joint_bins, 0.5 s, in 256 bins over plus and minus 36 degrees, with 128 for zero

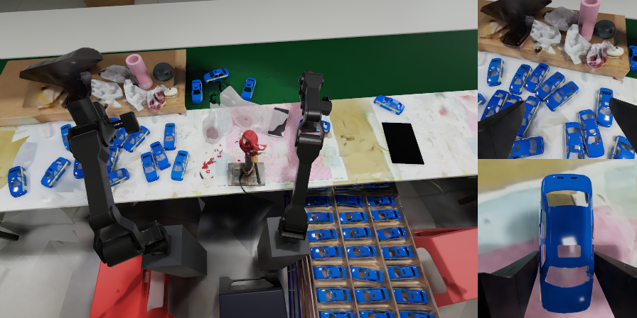R joints -14 143 132 -81 20 93, 446 -401 54, -12 -32 -94, -96 30 2, 48. L joints 18 71 75 -45 1 1, 339 338 280, 72 22 -66, 29 -96 -1, 86. Camera -165 -46 934, 47 -3 -88, -8 -100 -1

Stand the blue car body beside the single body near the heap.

172 57 110 199 92 81 111 128 128 128 128 128 128 255
